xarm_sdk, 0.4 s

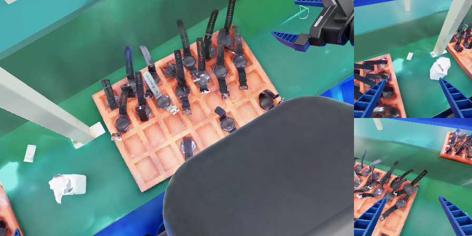R 331 -417 239, 74 31 -60, 37 -93 -1, 102. L 235 419 229, 75 -31 -59, -36 -93 3, 102. Camera 129 26 897, 19 -12 -97, -52 -86 0
right.set_servo_cartesian([331.1, -417.1, 238.7, -178.7, -53.3, 20.8])
right.set_gripper_position(850)
left.set_servo_cartesian([234.9, 419.2, 228.9, 176.9, -53.9, -18.4])
left.set_gripper_position(850)

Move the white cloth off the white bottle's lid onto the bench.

left.set_servo_cartesian([259.2, 392.0, 222.2, 176.7, -50.8, -23.7])
